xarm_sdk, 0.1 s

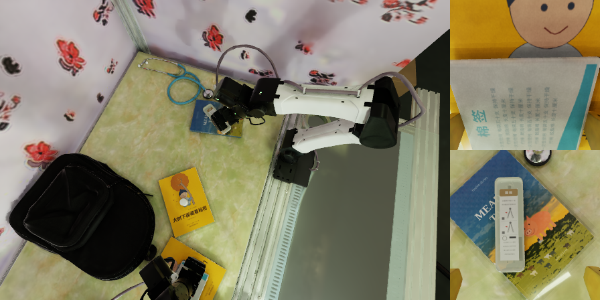R 252 -351 119, 41 -26 -88, -53 -84 0, 92. L 195 200 28, -4 4 -100, -11 -99 -4, 89. Camera 148 -12 766, 11 -30 -95, -94 -33 0
right.set_servo_cartesian([252.4, -350.7, 119.0, 179.7, -28.9, -32.2])
right.set_gripper_position(842)
left.set_servo_cartesian([194.9, 199.6, 28.1, -177.9, 2.6, -6.3])
left.set_gripper_position(810)

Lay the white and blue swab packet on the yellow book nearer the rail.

right.set_servo_cartesian([252.7, -350.4, 119.0, 179.7, -28.9, -32.2])
right.set_gripper_position(850)
left.set_servo_cartesian([198.5, 193.9, 30.0, -179.8, 0.5, -6.8])
left.set_gripper_position(754)
